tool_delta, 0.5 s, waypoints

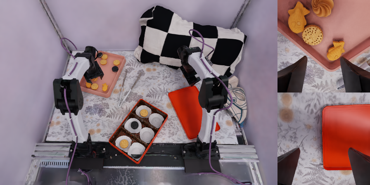R 295 848 589, 48 87 13, 29 -1 -96, 89. L -287 865 604, -14 94 30, 87 -3 50, 58. Camera 971, -2 86 50, 100 2 0

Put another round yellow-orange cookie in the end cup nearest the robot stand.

R500500500 L582476546515500466505
